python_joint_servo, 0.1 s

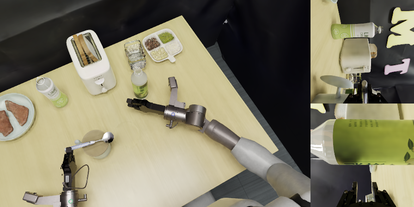R joints 10 22 -28 -83 107 24 8, 515 -10 110, 65 76 -1, 0 -1 -100, 30. L joints 24 8 -16 -107 -99 33 -6, 446 261 120, 94 -34 1, -1 -1 100, 9. Camera 179 53 966, 32 -16 -93, -45 -89 0
right.servo_j([0.177, 0.376, -0.483, -1.450, 1.866, 0.424, 0.132])
right.gripper.move(0.030)
left.servo_j([0.415, 0.144, -0.286, -1.866, -1.728, 0.583, -0.108])
left.gripper.move(0.009)

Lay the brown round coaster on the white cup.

left.servo_j([0.412, 0.162, -0.263, -1.831, -1.712, 0.559, -0.140])
left.gripper.move(0.000)
